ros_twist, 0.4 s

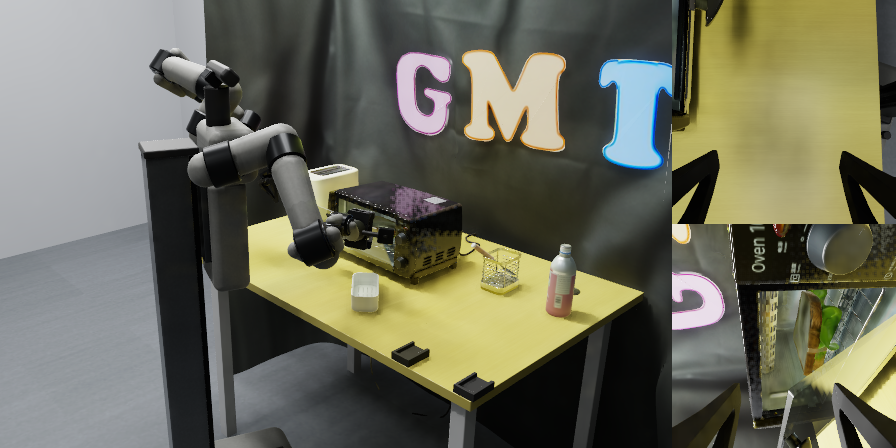R 407 24 180, 75 63 -19, -15 -11 -98, 57. L 238 269 215, 16 -47 -87, -94 -33 0, 78. Camera -350 -1635 851, 34 87 -34, 93 -37 0

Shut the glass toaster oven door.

right_twist: {linear: {x: 0.095, y: 0.028, z: 0.030}, angular: {x: 0.10, y: -0.11, z: -0.01}}
right_gripper: {position: 0.056}
left_twist: {linear: {x: 0.000, y: 0.000, z: 0.000}, angular: {x: 0.00, y: 0.00, z: 0.00}}
left_gripper: {position: 0.078}
